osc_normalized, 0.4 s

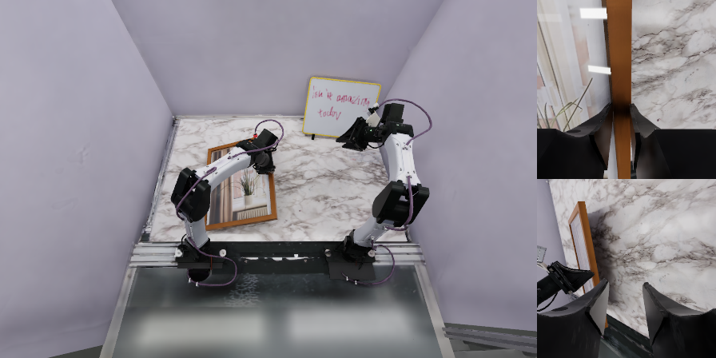R 395 -272 248, 57 53 -62, -9 -72 -69, 41. L 329 25 126, 42 -25 -87, 6 -95 31, 20. Camera -187 38 959, 49 -1 -87, 0 -100 1

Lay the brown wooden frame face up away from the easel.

[0.266, 0.081, -0.209, -0.281, -0.004, -0.038, 0.05, 0.018, 0.283, -0.151, 0.130, -0.003, 0.004, 1.00]
